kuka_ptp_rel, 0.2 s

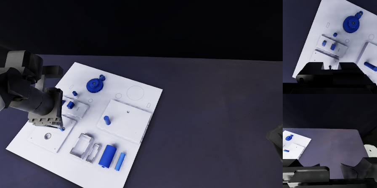R joints 1 72 72 -43 0 0, 332 -245 233, 74 2 -68, 2 -100 0, 73. L joints 5 117 90 -49 0 0, 404 285 49, 25 2 -97, 8 -100 0, 9. Camera 225 9 538, 53 5 -85, 5 -100 -3

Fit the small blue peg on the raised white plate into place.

L: GRIP(0.0)
